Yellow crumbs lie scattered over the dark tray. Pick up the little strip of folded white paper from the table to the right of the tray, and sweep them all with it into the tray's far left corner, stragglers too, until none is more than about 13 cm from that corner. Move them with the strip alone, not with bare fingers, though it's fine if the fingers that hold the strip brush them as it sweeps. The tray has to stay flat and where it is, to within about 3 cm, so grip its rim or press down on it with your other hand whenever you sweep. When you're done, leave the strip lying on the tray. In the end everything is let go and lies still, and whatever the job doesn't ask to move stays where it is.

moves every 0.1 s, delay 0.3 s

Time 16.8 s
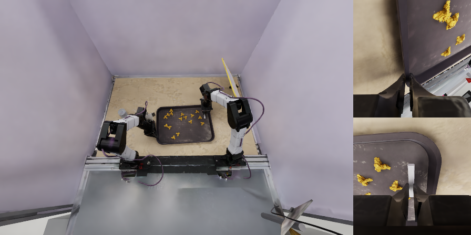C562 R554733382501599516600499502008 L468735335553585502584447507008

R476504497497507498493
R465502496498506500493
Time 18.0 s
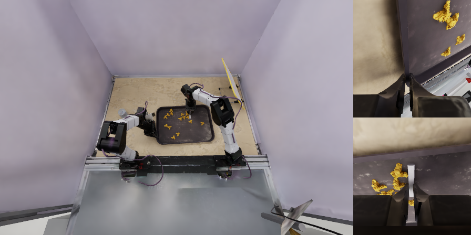C562 R526737383503599511600498498008 L468735335553585502584447507008

R464504492496504501493
R462504492496503503493
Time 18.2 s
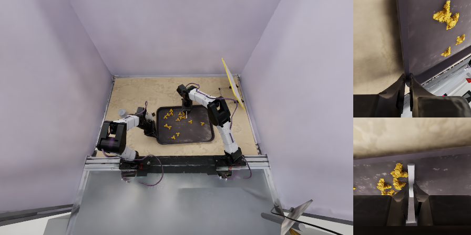C562 R521737383502599511600498497008 L468735335553585502584447507008

R461504492497502504493
R463504492497502506493
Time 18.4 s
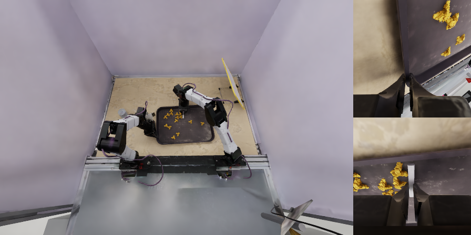C562 R513737383501599511600500497008 L468735335553585502584447507008

R465505492497502507493
R475505491496502505493
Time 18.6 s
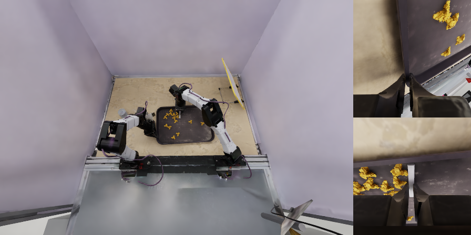C562 R506737383499599511600502497008 L468735335553585502584447507008

R484506491496502503493
R494497495497501500493
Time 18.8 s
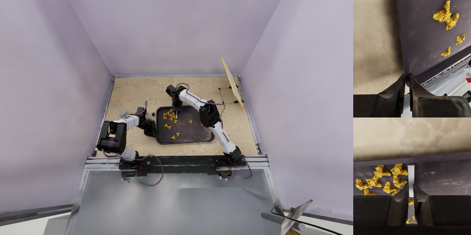C562 R500737382496599512600505498008 L468735335553585502584447507008

R501488498499501498493
R510470502503500502493
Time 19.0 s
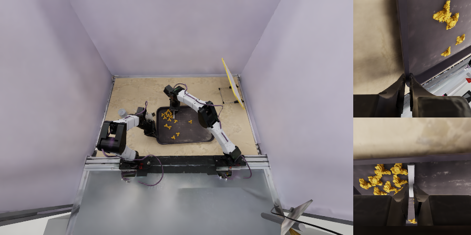C562 R496737382493599512600507498008 L468735335553585502584447507008

R519455503507500505493
R539453494507503505493
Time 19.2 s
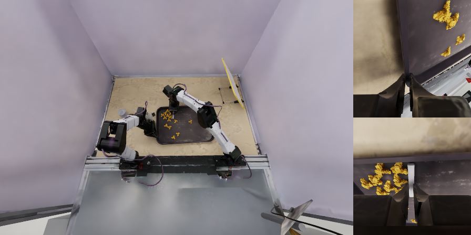C562 R495737382492599511600508498008 L468735335553585502584447507008

R549446493511507507493
R559454490511510507493
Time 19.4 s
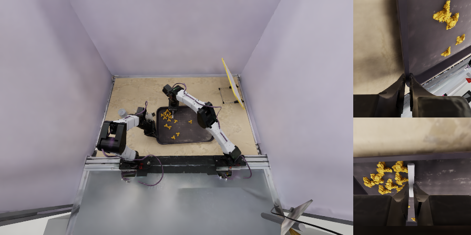C562 R495736381493599510600507498008 L468735335553585502584447507008

R562469488510511505493
R563485484508511502493
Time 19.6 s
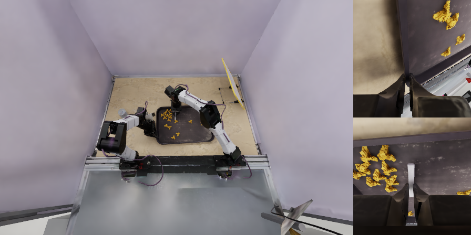C562 R501732376494599509600506498008 L468735335553585502584447507008

R564494479507512500493
R565495477506512499493
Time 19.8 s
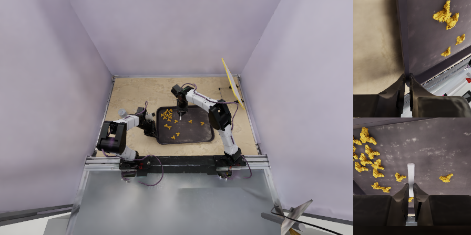C562 R511725373493599512599508494008 L468735335553585502584447507008

R566492477507512500493
R564492480508512501493
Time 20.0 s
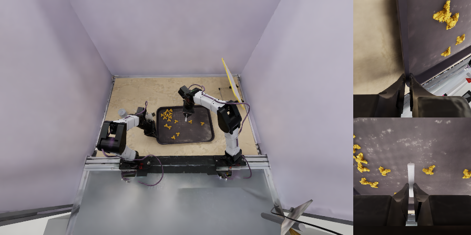C562 R522724368494599514599508489008 L468735335553585502584447507008

R565496479508512500493
R553509483506511498493
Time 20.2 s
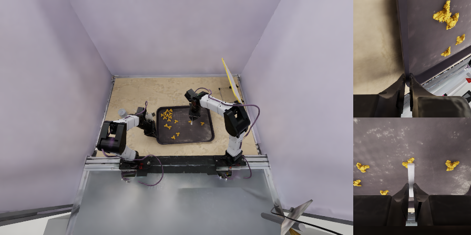C562 R532724363496599514599506485008 L468735335553585502584447507008

R542521486504509497493
R526525493500506494493
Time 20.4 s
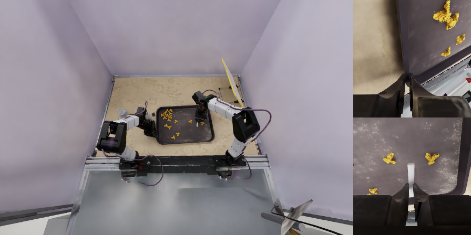C562 R542723359497599516597507478008 L468735335553585502584447507008

R516524496496504492493
R508516502496503492493
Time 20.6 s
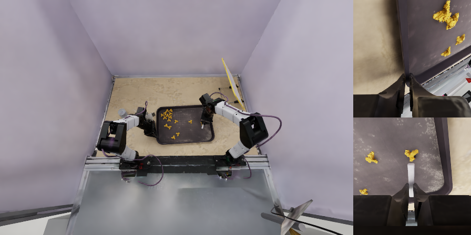C562 R551724355499598518596506472008 L468735335553585502584447507008

R506515503496503493493
R503508504498502495493
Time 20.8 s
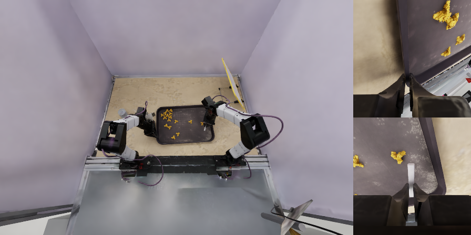C562 R554727353501599516595504470008 L468735335553585502584447507008

R502504503500502496493
R502502501500502497493
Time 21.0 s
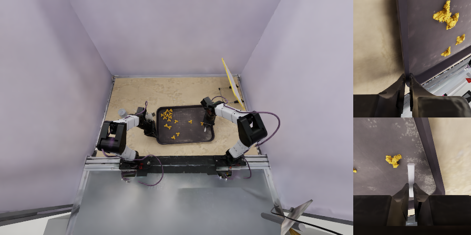C562 R555731353506599512595498469008 L468735335553585502584447507008

R503501500500502498493
R504500500
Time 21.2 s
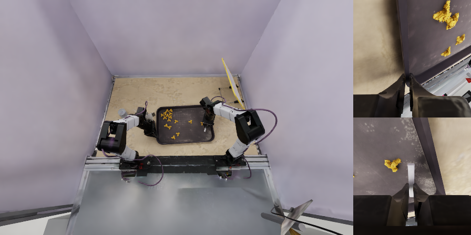C562 R555733354507599511595496469008 L468735335553585502584447507008

R504500500
R503500500
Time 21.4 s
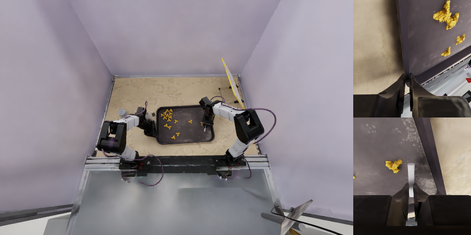C562 R555733354508599511595496470008 L468735335553585502584447507008

R503500500
R503500500
R503500500
R502500500
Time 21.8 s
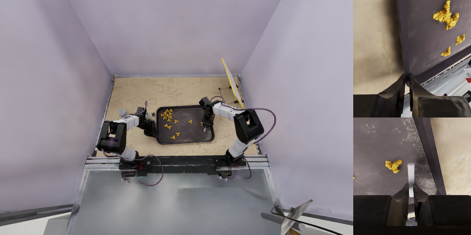C562 R555733354508599511595496469008 L468735335553585502584447507008

hold
hold
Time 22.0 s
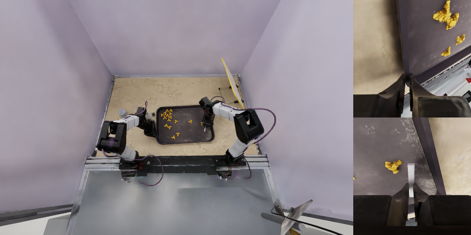C562 R555733354509599511595495469008 L468735335553585502584447507008

hold
R501504498498502497493
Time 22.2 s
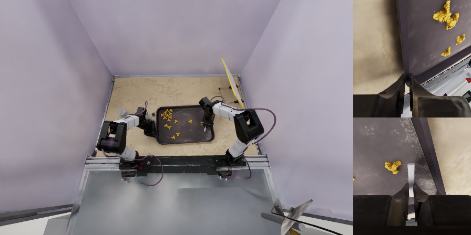C562 R556733354509599512595495468008 L468735335553585502584447507008

R502508496496504494493
R498513498494504494493
R492515499494503494493
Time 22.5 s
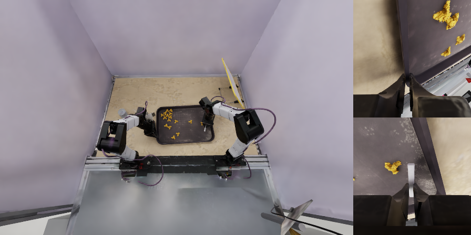C562 R556733354509599512595495468008 L468735335553585502584447507008

R477510502495501498493
R465504505497500501493
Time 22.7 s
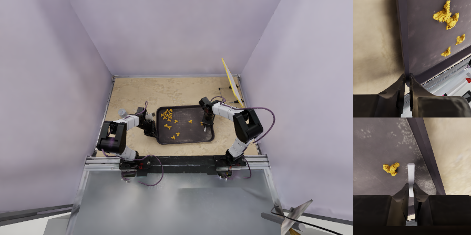C562 R556734354511599511594493466008 L468735335553585502584447507008

R457501507498499503493
R455501508499499504493
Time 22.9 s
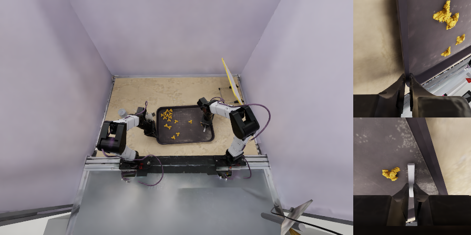C562 R555737354515599506593488464008 L468735335553585502584447507008

R456502508498500504493
R457502507498500504493
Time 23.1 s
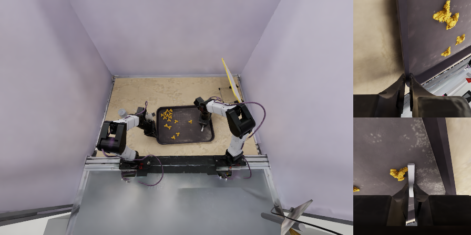C562 R550737356516599506593487465008 L468735335553585502584447507008

R458502507497501504493
R458502506497501504493
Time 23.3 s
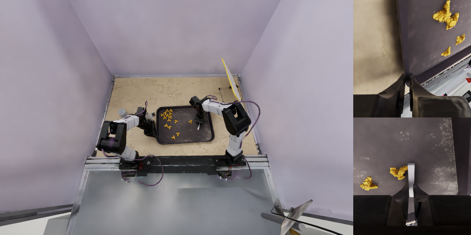C562 R545737358515599507593489466008 L468735335553585502584447507008

R458503505497501503493
R458503504497501503493
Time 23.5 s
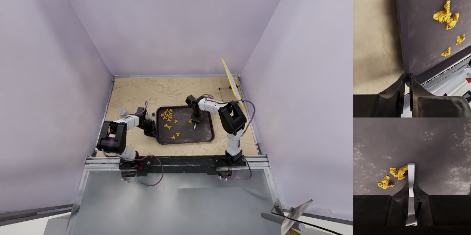C562 R537737362513599508594491466008 L468735335553585502584447507008

R458503504497501503493
R458503503496501503493
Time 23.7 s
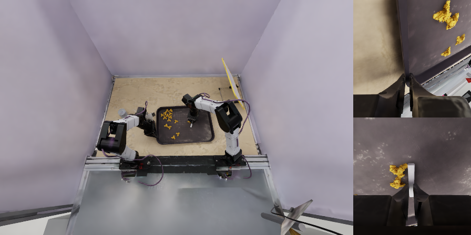C562 R530737364511599509594493466008 L468735335553585502584447507008

R459503504496501503493
R460503503496502502493
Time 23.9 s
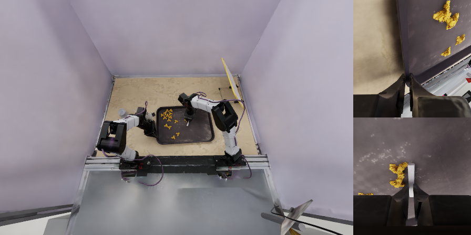C562 R524737367510599509594494465008 L468735335553585502584447507008

R461503502496502502493
R461504502496502502493
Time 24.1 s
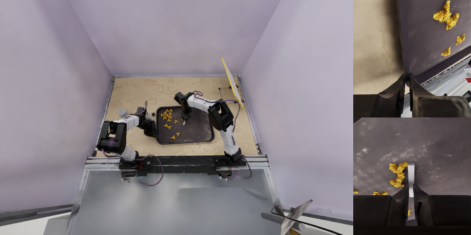C562 R517737369508599510593496465008 L468735335553585502584447507008

R462504502496502502493
R463504503497502503493
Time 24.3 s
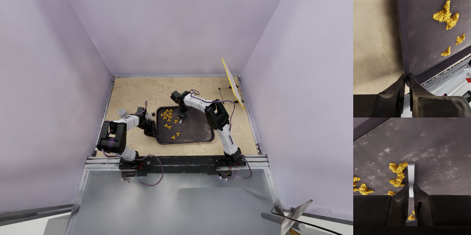C562 R510737372506599510593498464008 L468735335553585502584447507008

R472505499497501502493
R480505495496501501493
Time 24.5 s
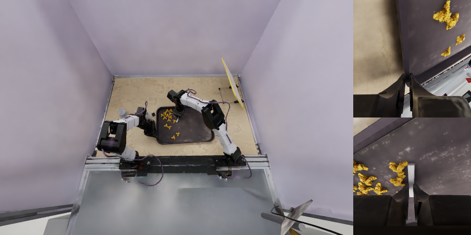C562 R506737373505599511593499463008 L468735335553585502584447507008

R488496495497500501493
R491486497499499501493
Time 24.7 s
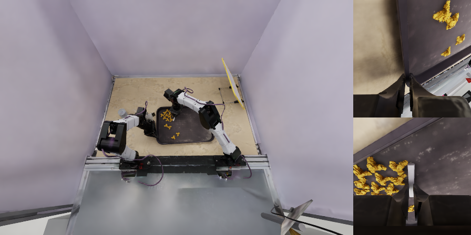C562 R499737376504599512592501462008 L468735335553585502584447507008

R502468492502499507493
R510453487505500513493
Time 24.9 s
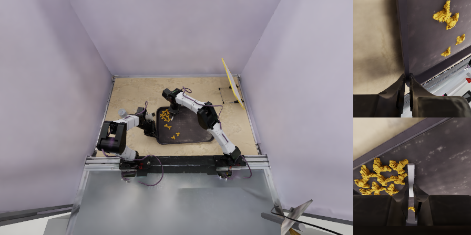C562 R496737377503599512592502461008 L468735335553585502584447507008

R519455463501511513493
R514448454501522515493
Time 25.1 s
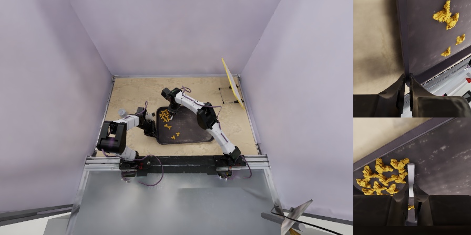C562 R495736378502599512592503461008 L468735335553585502584447507008

R506459446500528515493
R506478438497530513493
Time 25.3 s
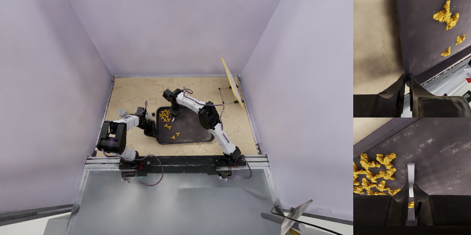C562 R498736374504599510592500461008 L468735335553585502584447507008

R505495429494527510493
R505500427494526510493
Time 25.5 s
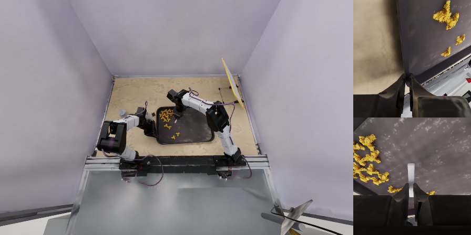C562 R505726365500599510587505451008 L468735335553585502584447507008

R504508442495521508493
R504515456496517505493
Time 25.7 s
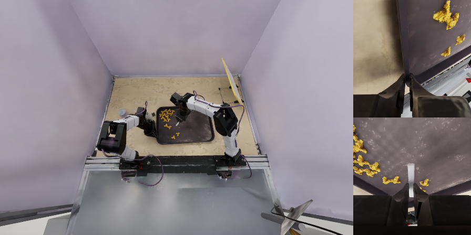C562 R509724355499600509579506439008 L468735335553585502584447507008

R501518476497511500493
R501519486497506495493
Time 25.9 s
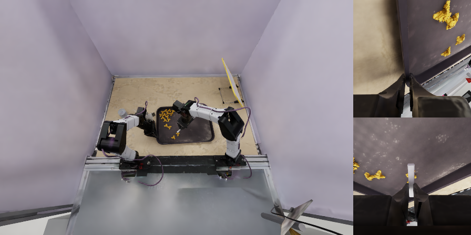C562 R511725346499600506574505432008 L468735335553585502584447507008

R498514493497503494493
R498515495497501493493
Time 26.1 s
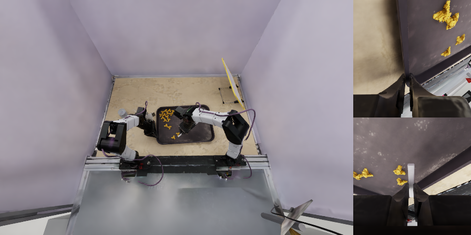C562 R513727337499600504566504425008 L468735335553585502584447507008

R496511497498500494493
R497506496499500496493
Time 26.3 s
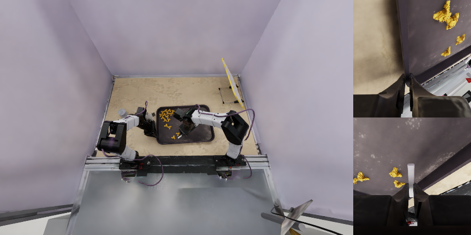C562 R513730335500600503564502423008 L468735335553585502584447507008

R499502495499499497493
R501501494
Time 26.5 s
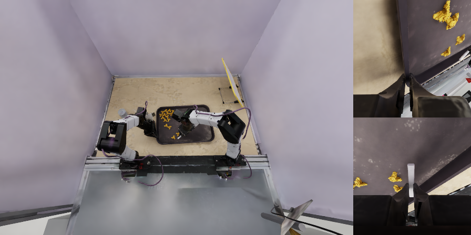C562 R513732335503600502563500422008 L468735335553585502584447507008

R502501495
R501502494
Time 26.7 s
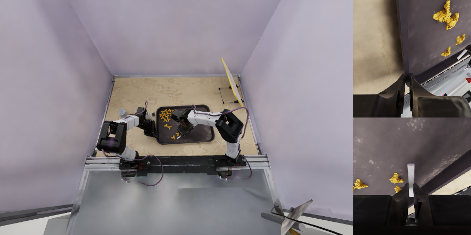C562 R512733336505600502563499422008 L468735335553585502584447507008

R501502494
R501502495
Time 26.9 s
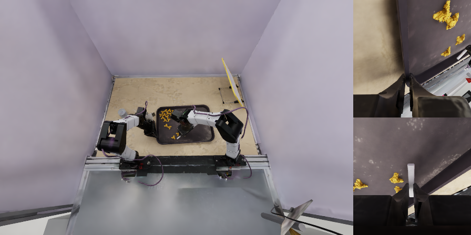C562 R512733336505600503562499422008 L468735335553585502584447507008

R501501497
hold
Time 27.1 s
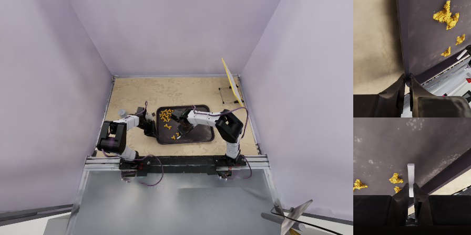C562 R512733336505600502563498422008 L468735335553585502584447507008

hold
hold
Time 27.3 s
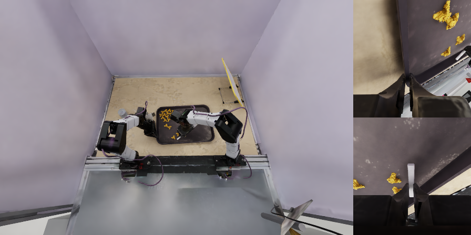C562 R512733335506600502563497422008 L468735335553585502584447507008

hold
R502504499499500497493
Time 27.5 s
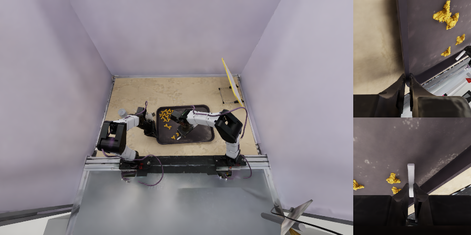C562 R512733335507600502563497423008 L468735335553585502584447507008

R505508499498500493493
R501512499498501491493
R498515499499502491493
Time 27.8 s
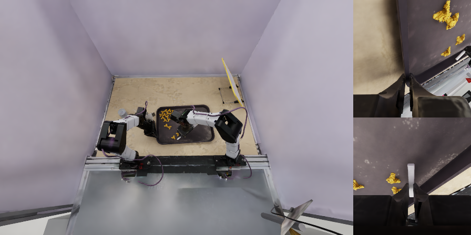C562 R512733335507600501563497423008 L468735335553585502584447507008

R485510502500503494493
R475505506502503497493
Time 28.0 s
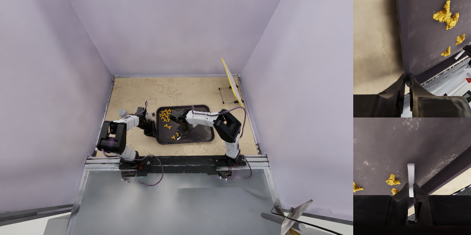C562 R512735335510600500563494423008 L468735335553585502584447507008

R470502517502504499493
R473503525503504500493
